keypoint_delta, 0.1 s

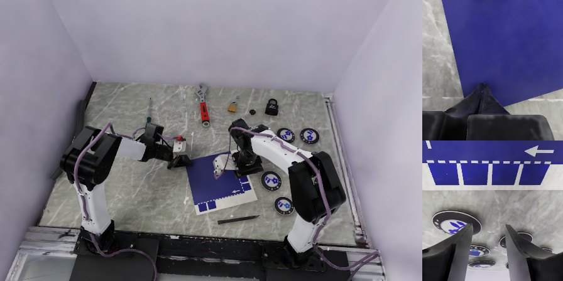R 160 858 420, -1 100 5, -29 -5 96, 39. L -75 900 458, 92 40 -4, -4 1 -100, 0. Camera 920, 1 85 53, 100 -1 0

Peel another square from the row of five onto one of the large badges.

R446490451482503505487496515 L492513494493514502491516502
